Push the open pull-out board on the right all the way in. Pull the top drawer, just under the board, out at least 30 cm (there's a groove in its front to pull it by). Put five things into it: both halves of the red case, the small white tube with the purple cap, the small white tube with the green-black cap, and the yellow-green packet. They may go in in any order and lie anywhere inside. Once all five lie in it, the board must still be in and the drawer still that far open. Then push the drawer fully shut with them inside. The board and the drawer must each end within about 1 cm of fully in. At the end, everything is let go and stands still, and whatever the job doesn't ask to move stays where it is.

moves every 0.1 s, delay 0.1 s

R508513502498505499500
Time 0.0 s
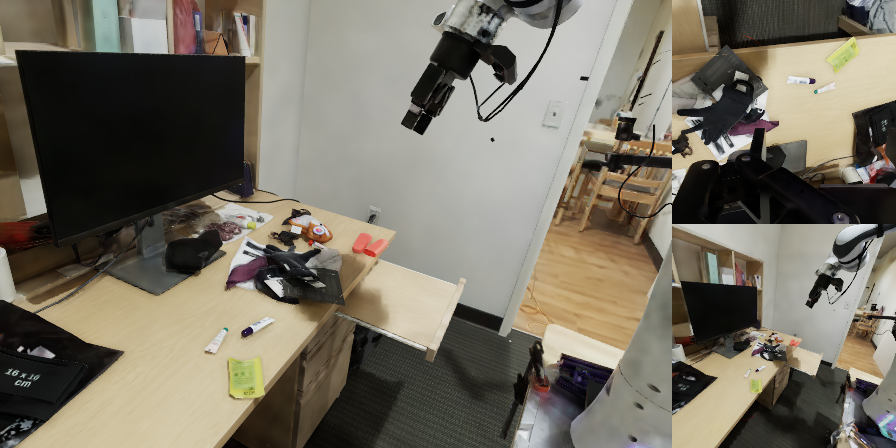C525 R535539440464593490457474413088e635463353

R515525505497509497500
R517527506497510497500
R521533508497512497490
R523537510497514496490
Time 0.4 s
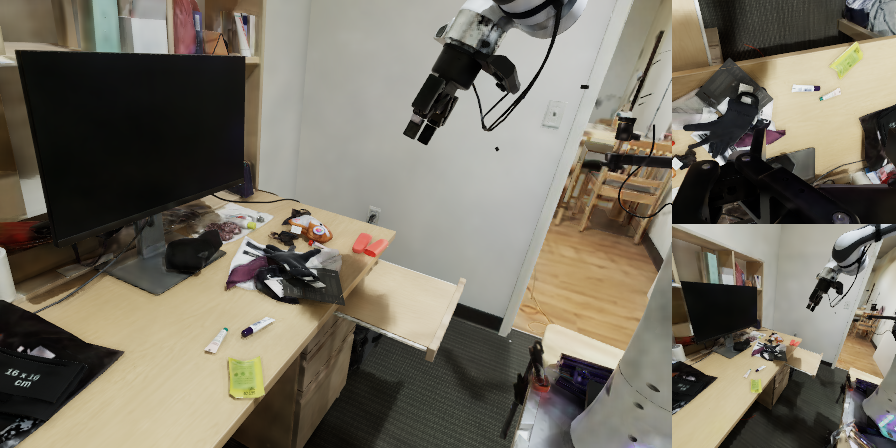C525 R539545440465593489450472418085e634463353

R525540510497516496493
R527543511497517495495
R528544510497517495494
R528543510497517495494
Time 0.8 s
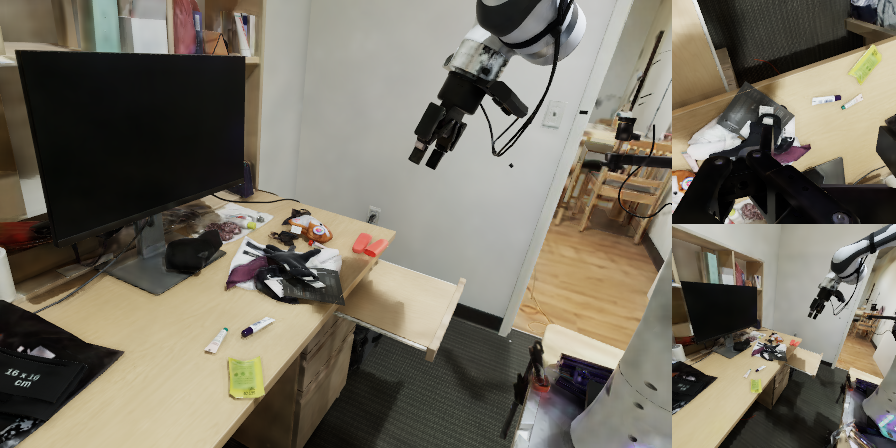C525 R546557443468594489437471428071e632462353

R528543510497517495495
R528543511497517494494
R528543511497517494500
R528543511497517494495
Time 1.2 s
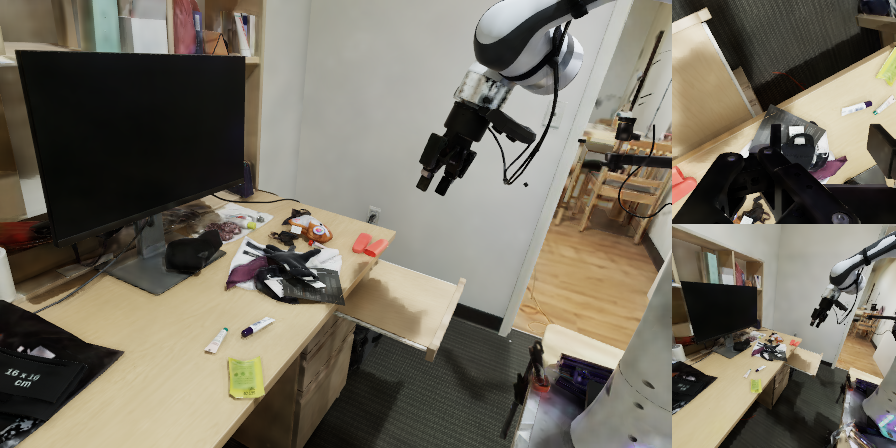C525 R553570445471595490425471441066e629462356

R528544511497517494495
R528543510497517495500
R528543510496517495494
R527543510496517495494
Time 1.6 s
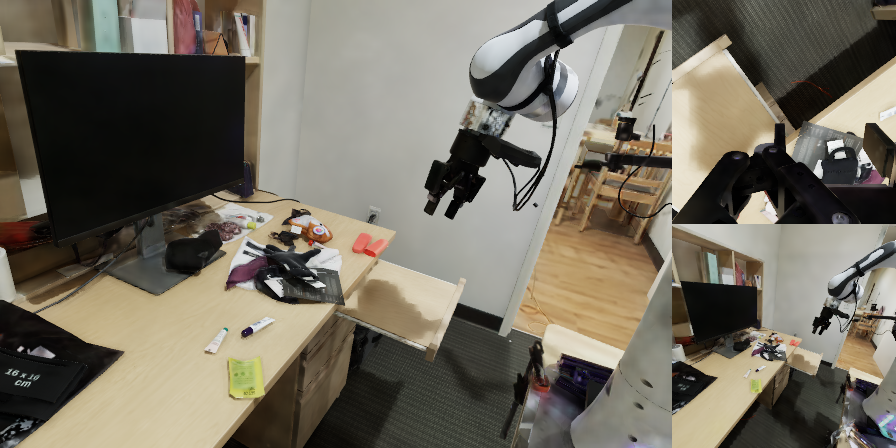C525 R562582447475596490415473455060e624462360

R526543510496517495495
R525544510496518496494
R525544510496518496494
R525544510496518495494
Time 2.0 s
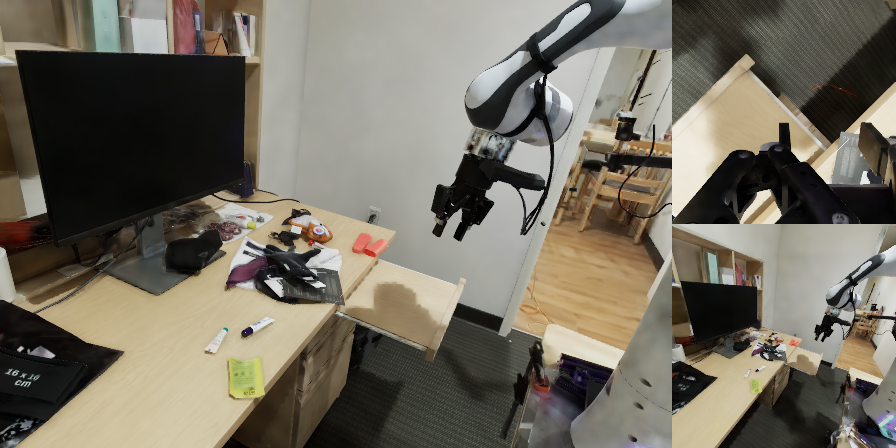C525 R569595449478597488408476470048e618462367

R526544511496518495495
R525544511496518495495
R526544512496518495500
R526544513496518494494
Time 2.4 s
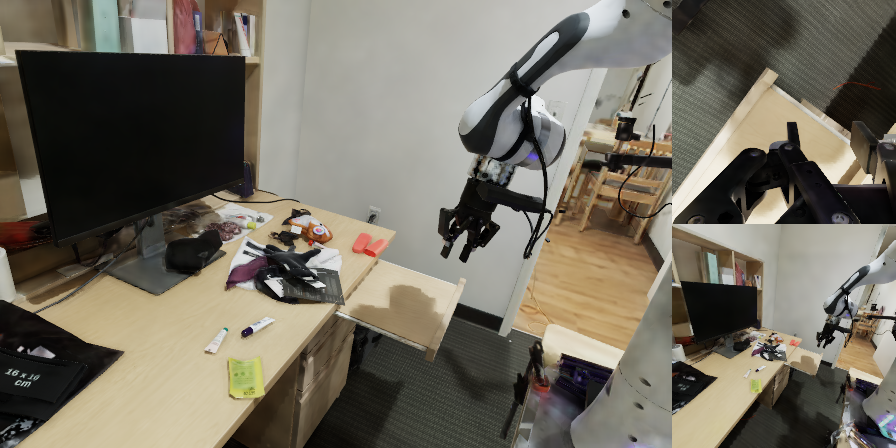C525 R576608450481597486403479487043e610464375

R526544514496518494494
R525543516496518494495
R525544517496517494494
R526545517496517494494
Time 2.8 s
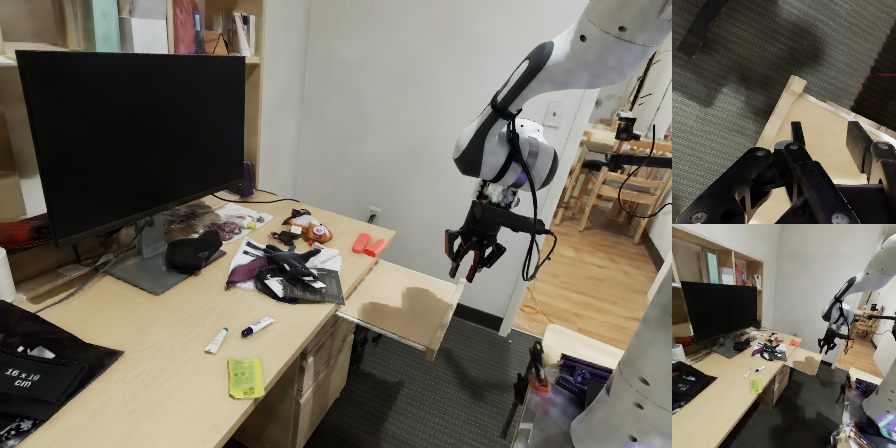C525 R584620452483597484401484505037e602468385

R525545517496517494494
R524546516496517494495
R522547516496517495495
R520548516496517495500
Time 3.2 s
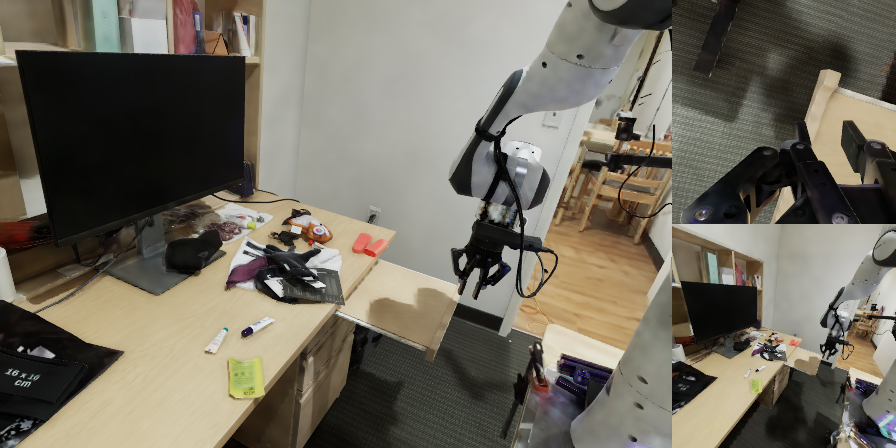C525 R592632454486597482403490522026e595476395

R517550515496516497500
R514552513497515498500
R512552512497515499500
R509553511498512500494
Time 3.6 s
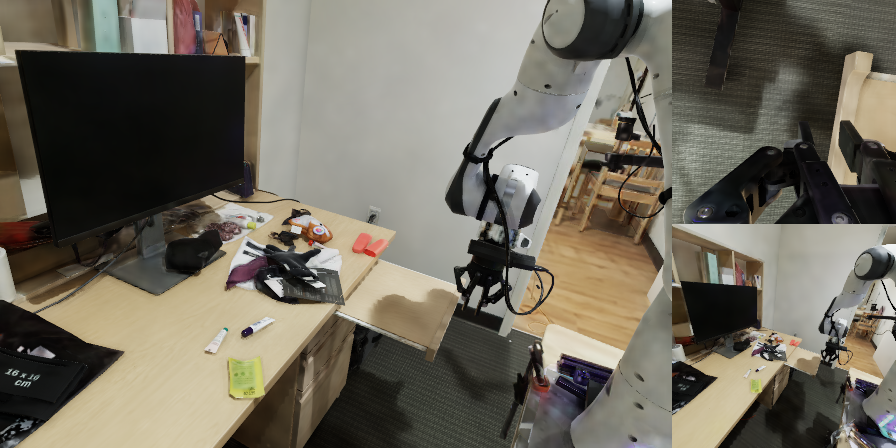C525 R597646456486597479407494537026e590486406

R507553511499510501494
R505553511500508501500
R501554511500506502500
R497554512501503502500
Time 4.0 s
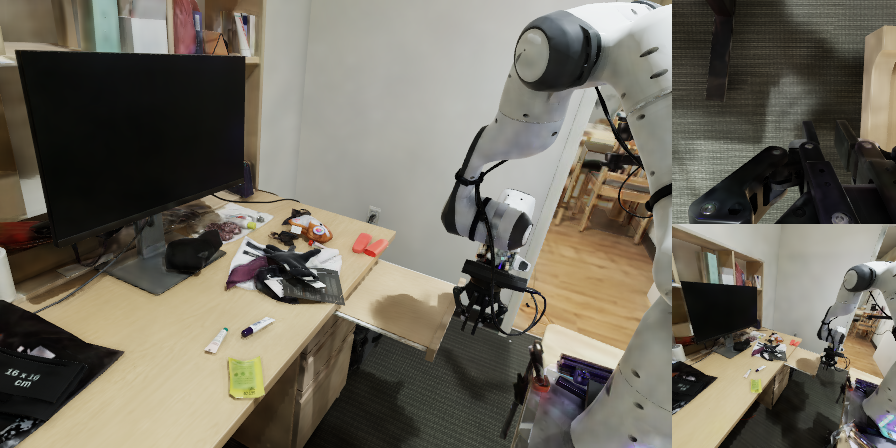C525 R598660457483596478411495546020e589497416

R495546512502502502500
R485534516502502504500
R475523520503502506500
R466512525504502509500
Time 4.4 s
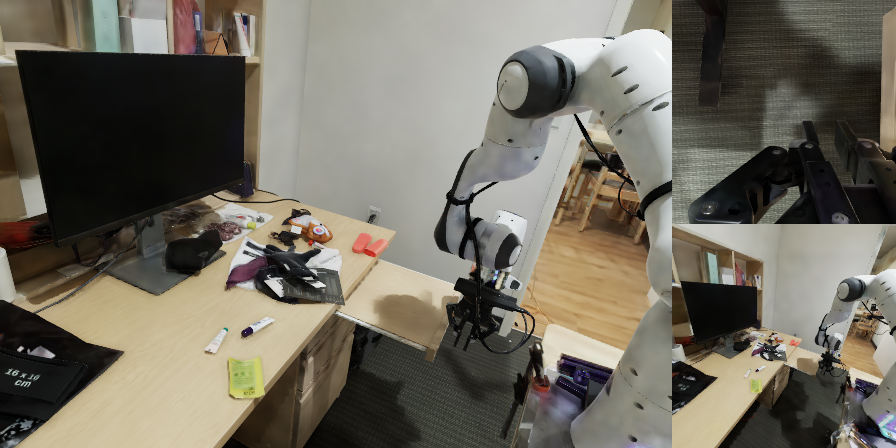C525 R595672459481596478412493548020e589506422

R462504527504503511500
R460502526506505515508
R456501527508506520508
R451501529509508524514
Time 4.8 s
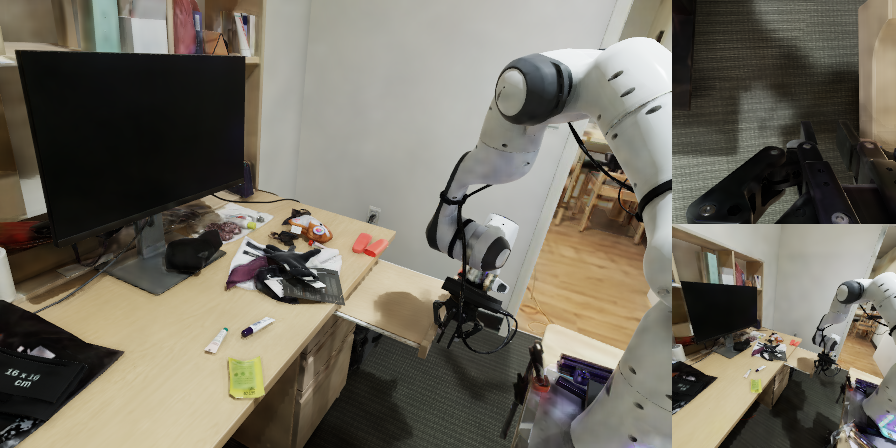C525 R585674464470594483415482550028e591510425

R449501531510508526508
R461499525508506520506
R459500526509506521508
R455500527511507522509
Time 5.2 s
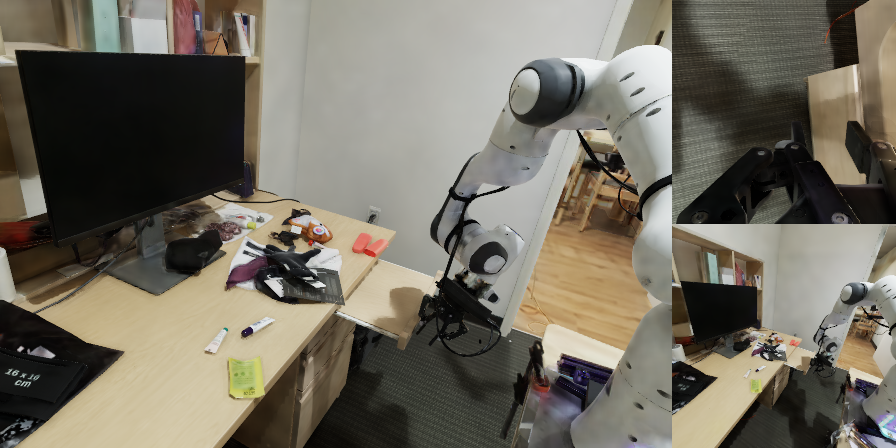C525 R575675469452587492424463553039e599513429

R461500523509505518506
R458501525512505519508
R455503526514506520508
R462502523512505516506
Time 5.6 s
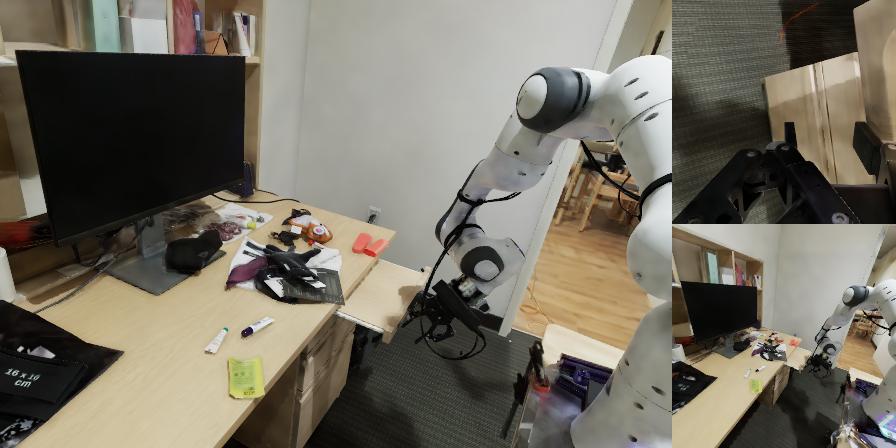C525 R565676473438578504435446553053e604517431

R460503525513505517509
R457503526515506518509
R463502523513505515508
R460503526514505516508
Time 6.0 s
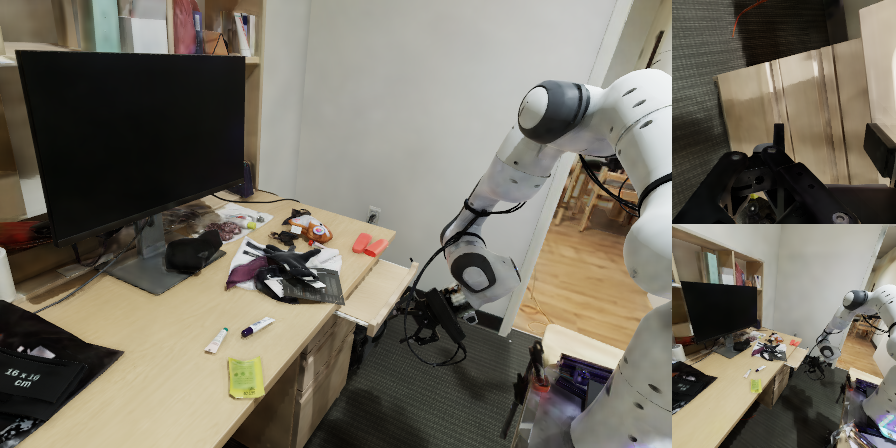C525 R555678477428568516446431548062e607524434

R458504528516505517507
R464503526514505515506
R461504528516505515507
R459505530518504515508
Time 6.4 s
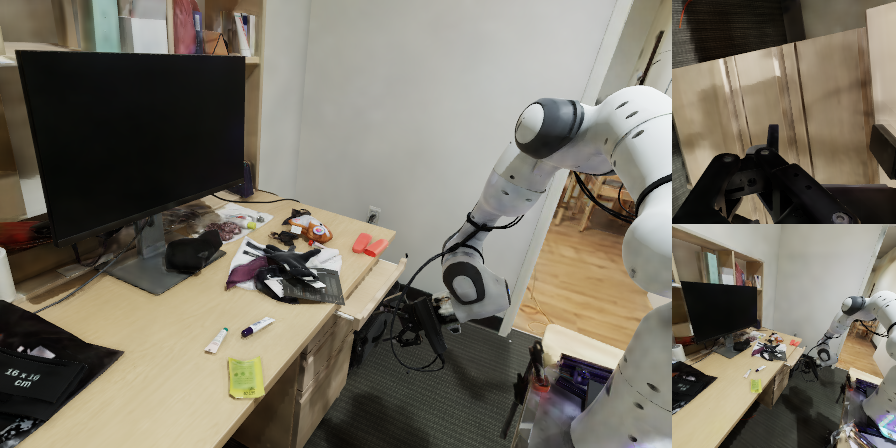C525 R545680482421555526457419541071e609532436

R464503527516504513505
R458501532518504514506
R454501534520504514506
R458500532518504512506
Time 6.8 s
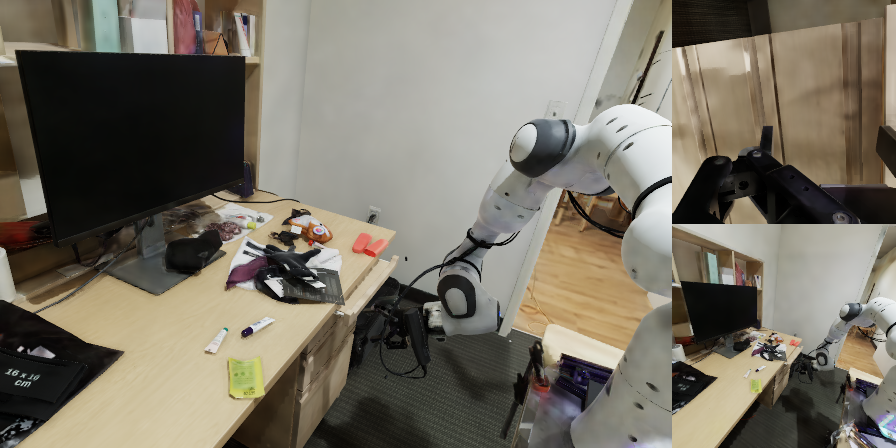C525 R537683487416542535467410529084e609542436

R455499534517503512500
R455499533515503510500
R461499529512503508500
R463498527509502505500
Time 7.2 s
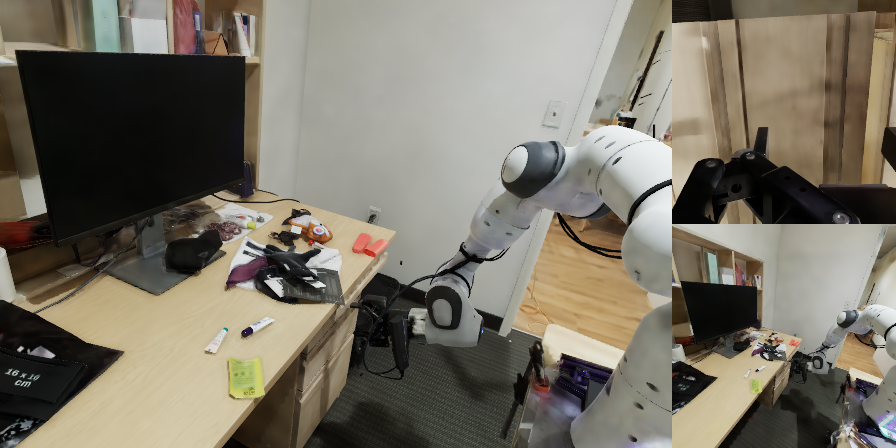C525 R527683493413528541477404517083e607552436

R468498524506502503500
R476498519505501502500
R480498516503501501500e481510495
R484500514e482509495
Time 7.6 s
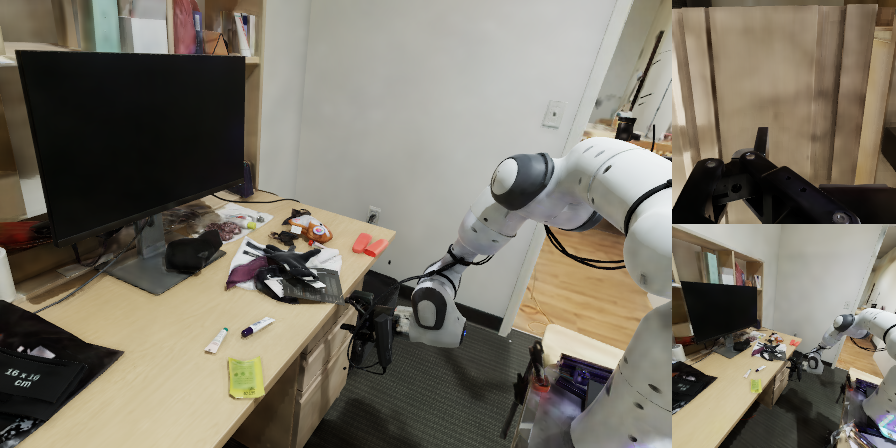C525 R519682498413524542479403512083e603557434

R486501512
R491503509500501501500
R493503508
R495504507
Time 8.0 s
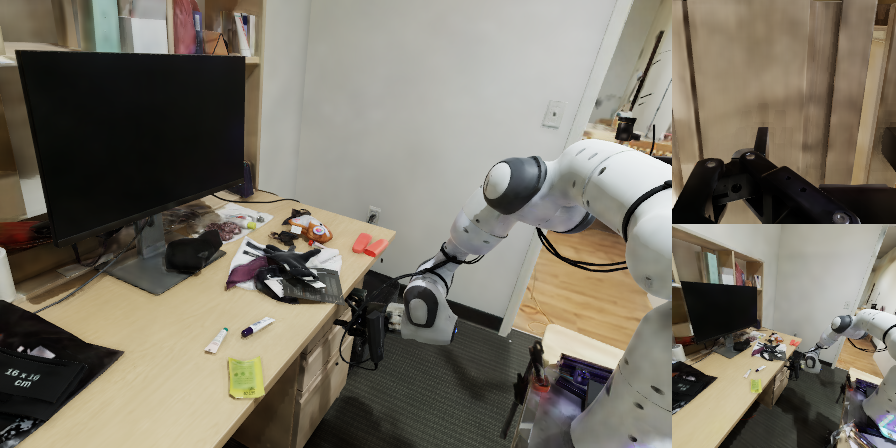C525 R515682500413523543480403510083e601558434

R492503508
R489502509e483505495
R488501509500501500500e481504494
R487499508
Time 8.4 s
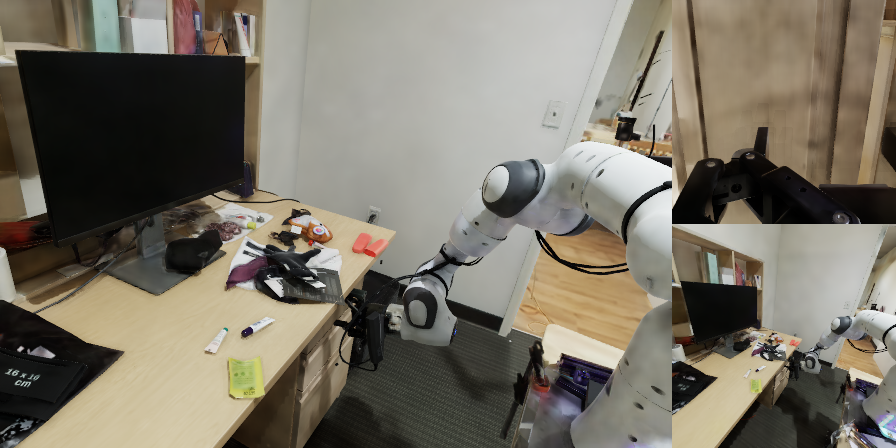C525 R516683501413523544479403511084e600559433

R486496506
R485494506
R485493506
R485493506
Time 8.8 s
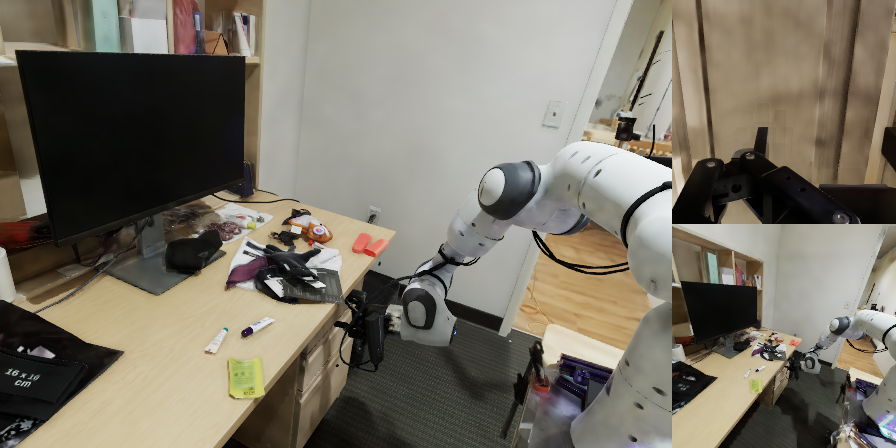C525 R516684501414524544478403511083e598559433

R485493506
R485493506
R485493506
R495498501499500500500
R505502496498500498500
R510512493496500494500
R516521491495500491500
R513528493494500490500
R507529495494500491500
R502524498495501493500
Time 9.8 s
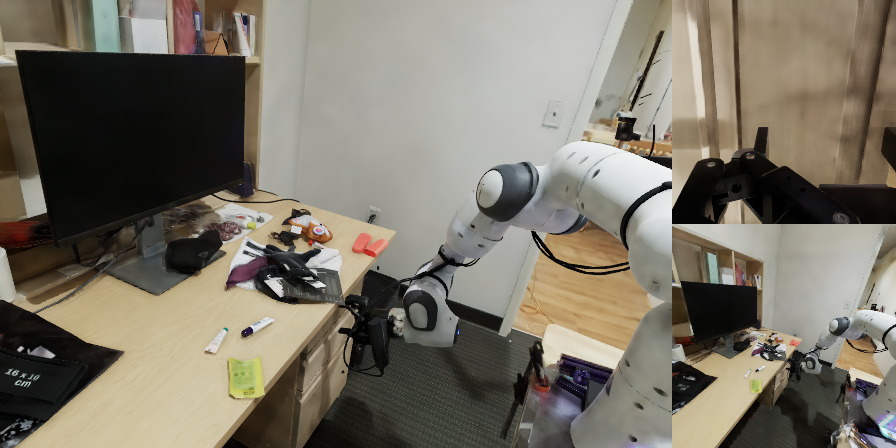C525 R520690499415533542471405514083e597560432

R493516504496501495500e480510492
R489510508498501497500e479509491
R489507509
R489505509
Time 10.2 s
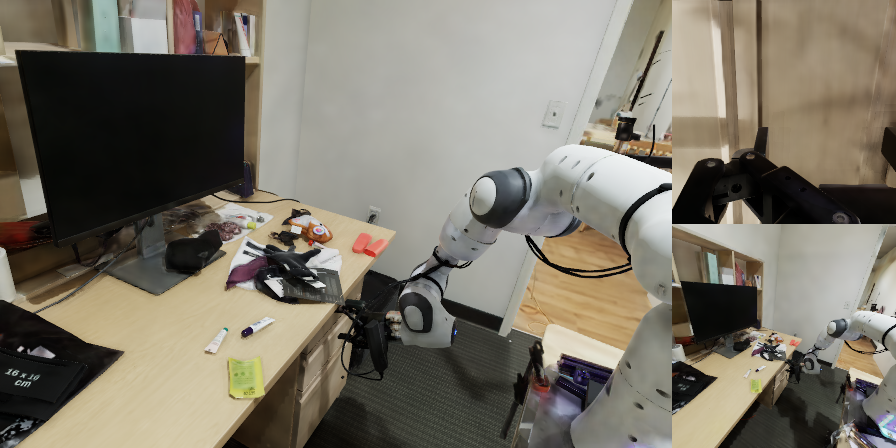C525 R517693499416536542468407515083e593562431

R492505508
R494505508
R495505508
R494505508
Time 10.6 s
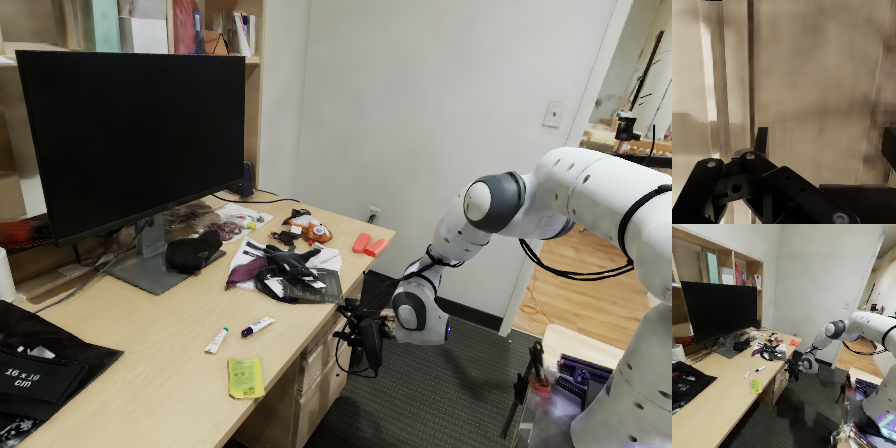C525 R514693501416536541468407515083e591563429

R494505508
R495505507
R496503506e490504495
R497502505e490502496
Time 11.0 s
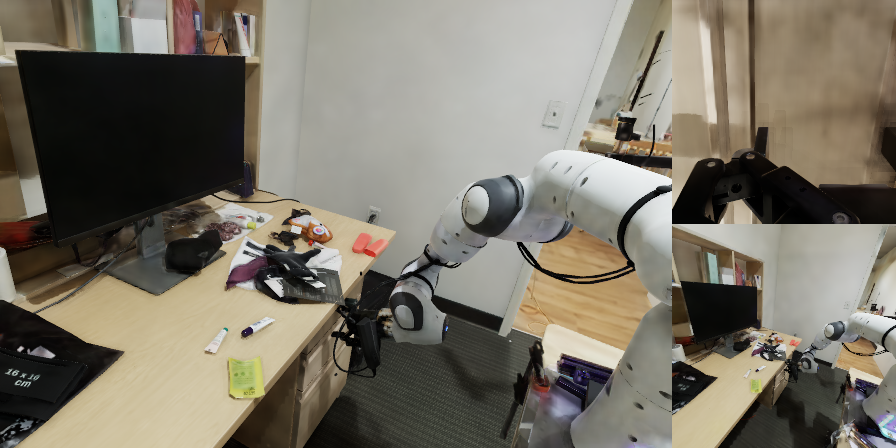C525 R513695501417536541467407516083e590565429

R497501505
R498500504
R498499504
R498499504
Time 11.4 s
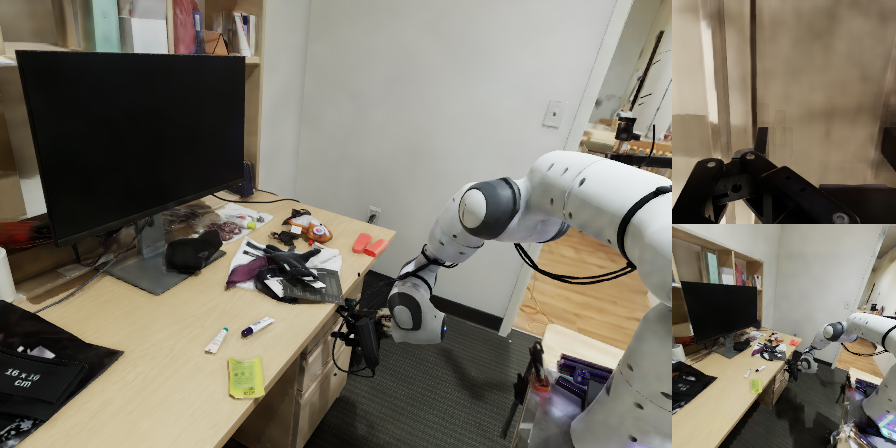C525 R513695502417537542467407516083e589565428

R498499503
R498499503
R498498502
R499501502
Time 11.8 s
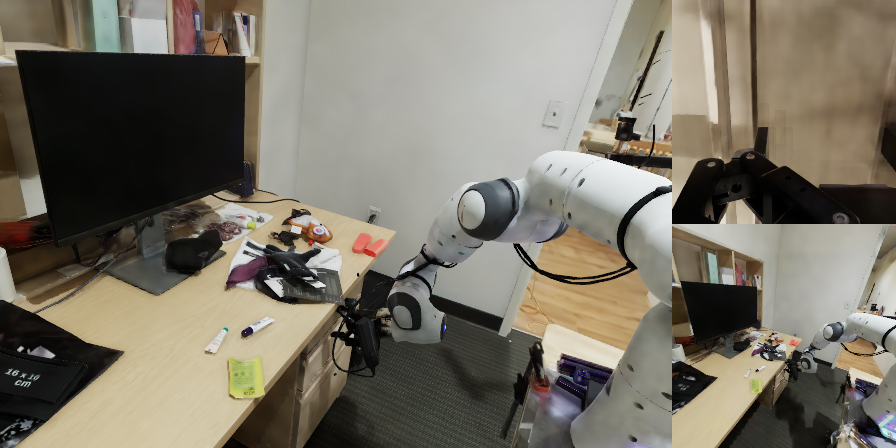C525 R513695502417537542467407517083e588565428

R499504501
R499506501
R500508500
R500509499
R500510499
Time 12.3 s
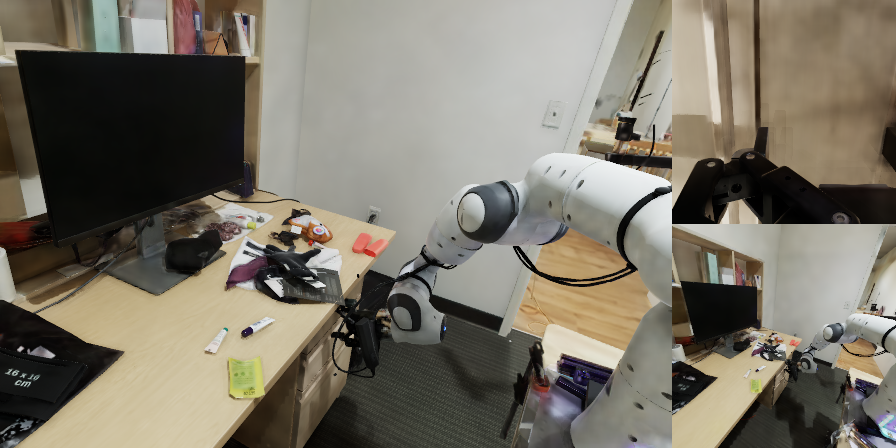C525 R513696503417537542467407517084e588566428

R501511498
R502513497
R504516496
R506519496e496516492
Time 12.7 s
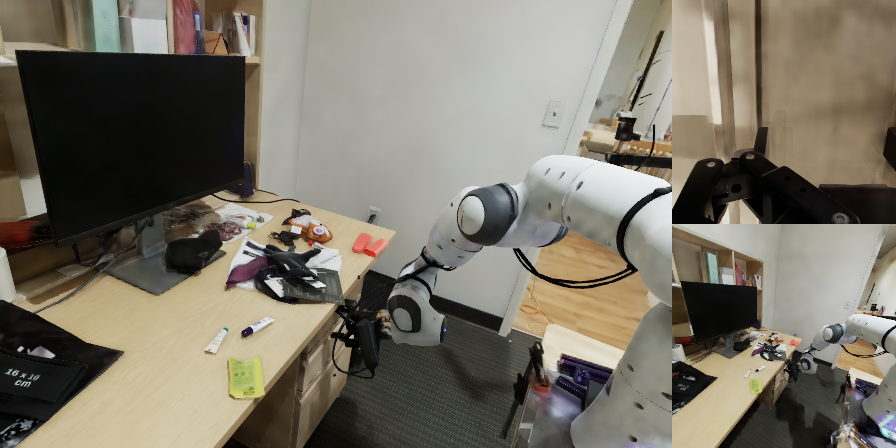C525 R513696503417536542468407516084e588568427

R512523492e497516493
R518526489
R529528484498500496500
R540529478497500494500
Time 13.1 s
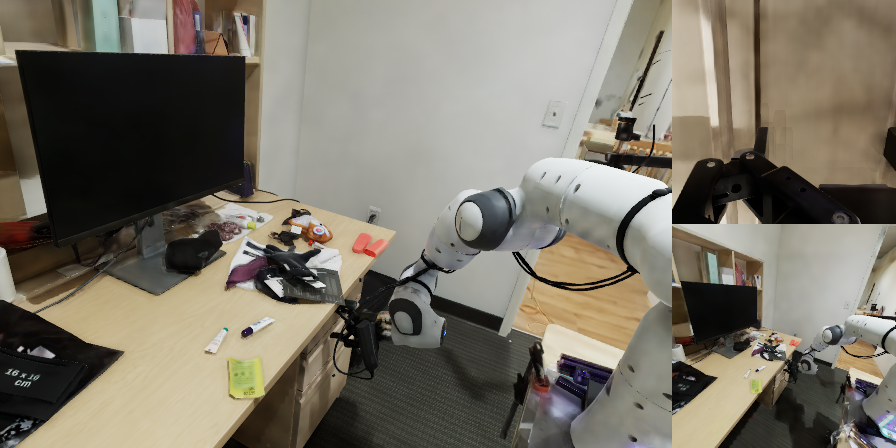C525 R513696503416533542470406515084e588568427

R553529471496499492500
R565529465495498491500
R562529467495499490500
R561529467495499489500
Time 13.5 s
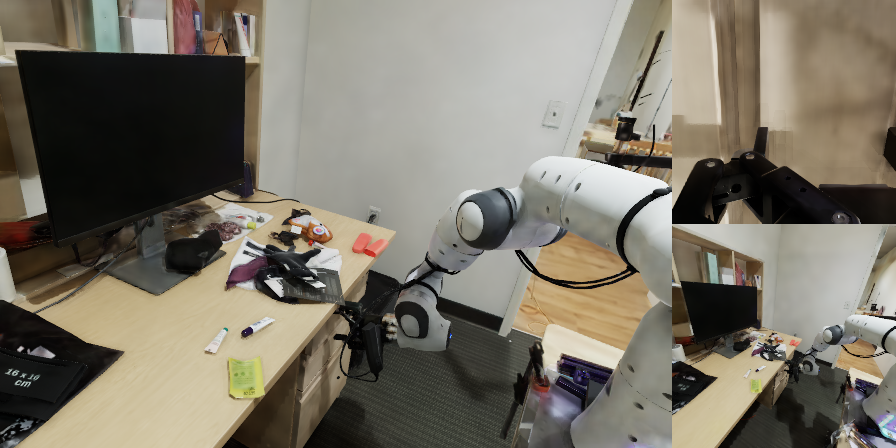C525 R518696500414532541471405514084e589567427

R566529465495497488500
R559529469495497488500
R566529465495496488500
R559529469496497489500
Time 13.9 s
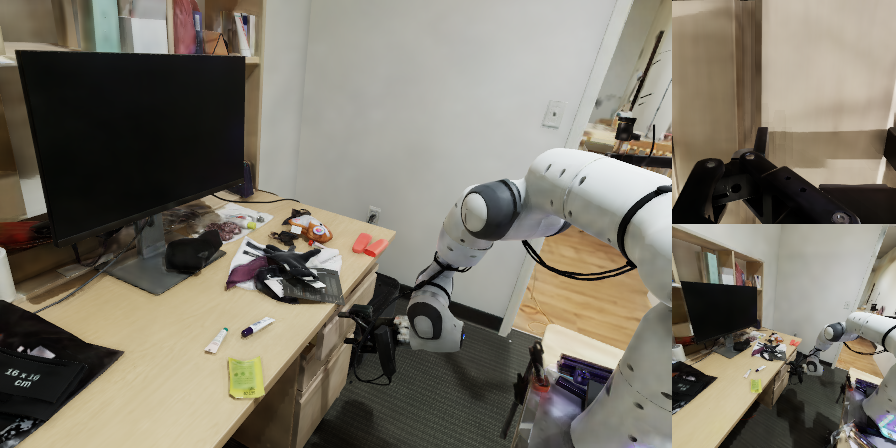C525 R525696497414534537469406514084e591563429

R560529468496497489500
R566529465496495489500
R559529469496496489500
R566529465497495488500
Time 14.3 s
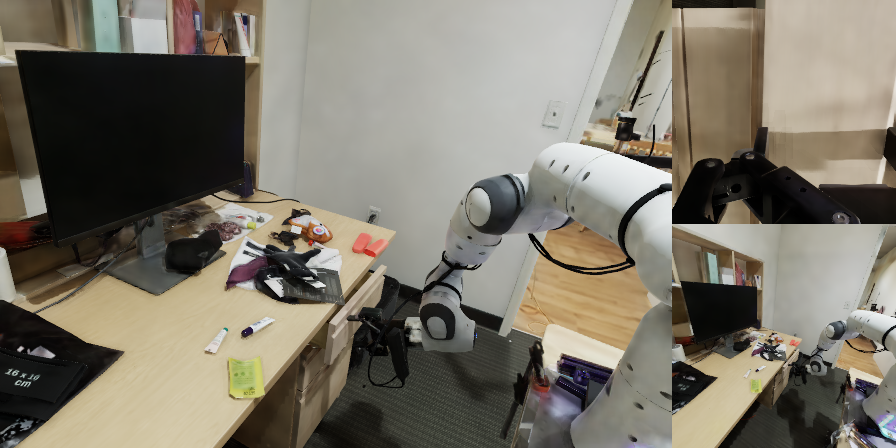C525 R532696493413536533467407513084e593561431

R557529469497497489500
R558529469497496489500
R564529466497495488500
R558529469497496489500
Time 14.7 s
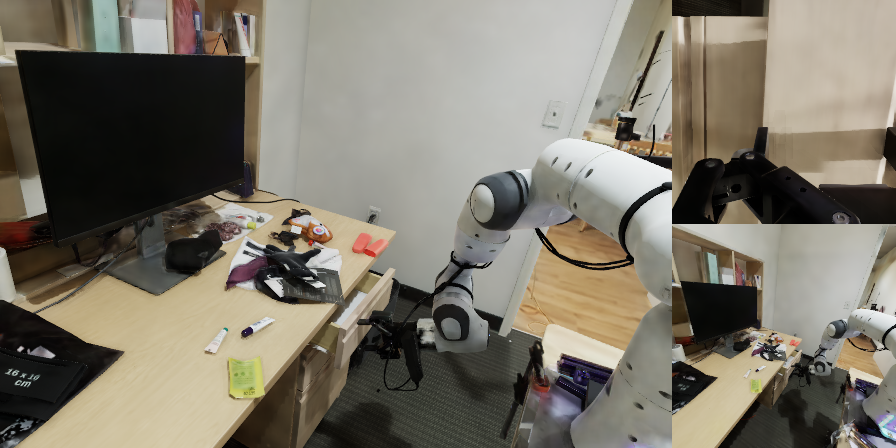C525 R539696490412537529465407512084e595559432

R564529466497495488500
R563529466497495488500
R570529463497493488500
R561529467498495488500
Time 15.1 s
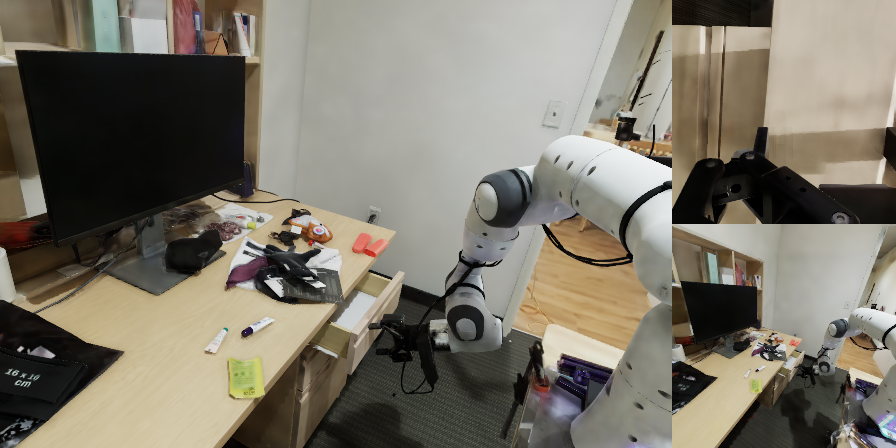C525 R547696486411539523463408510084e597557433

R565529465498494488500
R563529466498495488500
R568529464498493488500
R559529468498495489500
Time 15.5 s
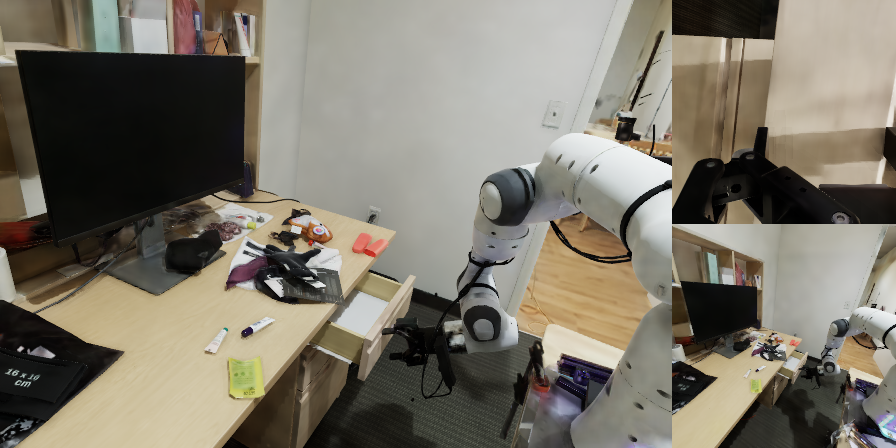C525 R557696482410541517460409508084e600556434

R563529466499494488500
R561529467499495488500e523504503
R566529464499493488500e525504503
R558529468499495489500
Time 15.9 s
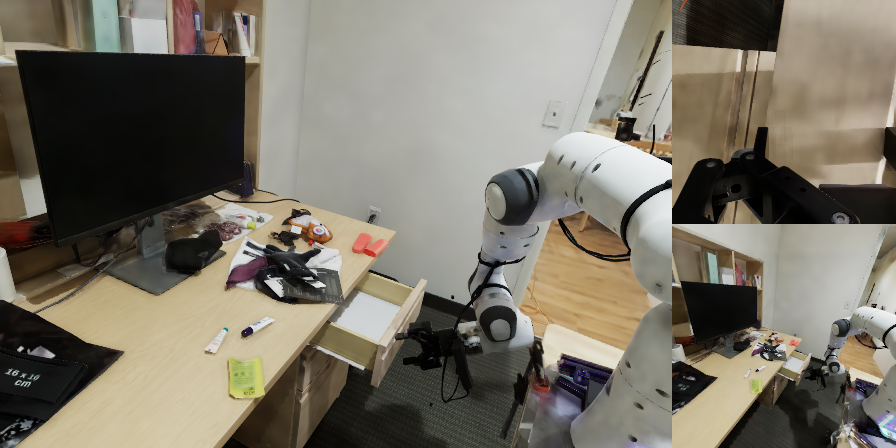C525 R566696477410542511458409505084e603555435

R562529466499494489500
R559529468499495489500
R563529466500493488500
R564529465500493488500
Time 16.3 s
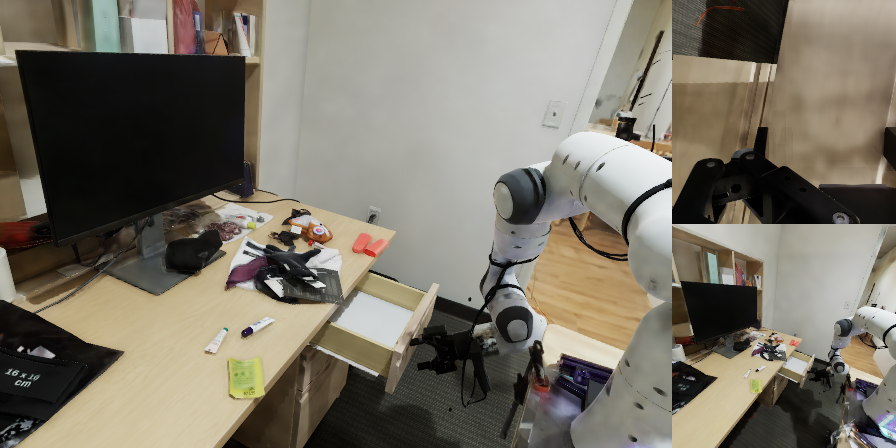C525 R575696473410544506456410503084e608554435

R563529466500493488500
R556530469500494489500e522508501
R551530471500495489500e523508500
R546530474500496490500
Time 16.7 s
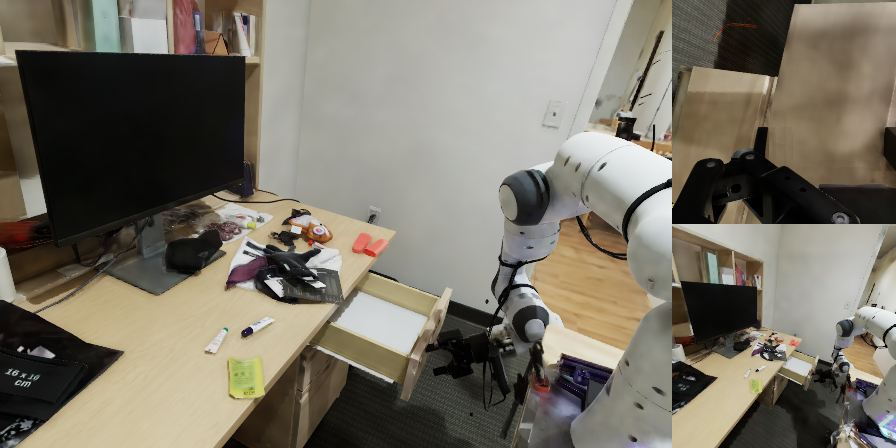C525 R585696468411546500454411501084e611554436

R542530476501496490500
R538530478501497490500
R536530479501497490500
R536530479501497490500
